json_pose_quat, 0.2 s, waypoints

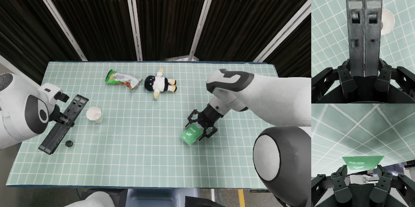R 373 -134 68, -61 51 -61, -64 -76 1, 64. L 331 433 156, 0 -2 -100, -30 -95 2, 57. Camera 167 24 852, 39 4 -92, 12 -99 0
{"right": {"position": [0.373, -0.134, 0.068], "rotation": [0.147, -0.843, 0.310, 0.414], "gripper": 0.064}, "left": {"position": [0.331, 0.433, 0.156], "rotation": [0.010, 0.988, -0.153, 0.002], "gripper": 0.057}}

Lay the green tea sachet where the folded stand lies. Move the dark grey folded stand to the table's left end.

{"right": {"position": [0.365, -0.069, 0.077], "rotation": [0.161, -0.834, 0.338, 0.405]}, "left": {"position": [0.321, 0.499, 0.146], "rotation": [0.001, 0.984, -0.176, -0.001], "gripper": 0.017}}
